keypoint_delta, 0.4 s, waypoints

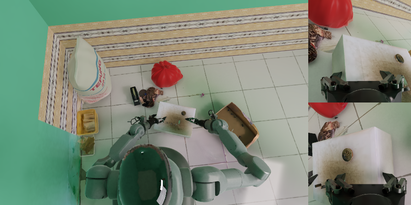R 266 1435 364, -52 79 34, 79 59 -17, 90. L 41 1442 407, 58 62 53, 81 -46 -35, 90. Camera 1584, -1 94 34, 100 1 0

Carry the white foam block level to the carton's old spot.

R513518504499499496490497500 L533516496501497498512498496
